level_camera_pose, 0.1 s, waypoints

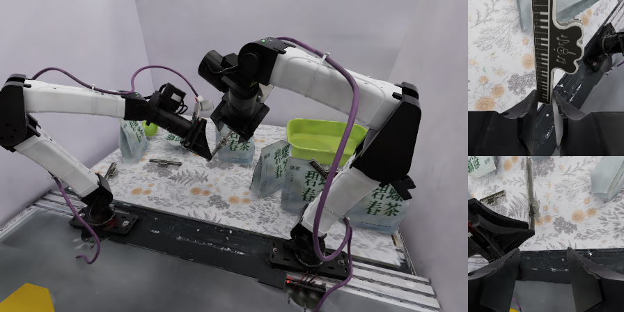R -8 294 529, -3 72 69, 83 40 -39, 56. L -82 397 575, 82 58 6, 40 -50 -77, 19. Camera 576, 0 57 82, 100 1 0
R498573382497572569583540461056 L480599394582558506540450423019

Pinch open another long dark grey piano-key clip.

R497573385494571570581544463056 L486590391589546500529445422000
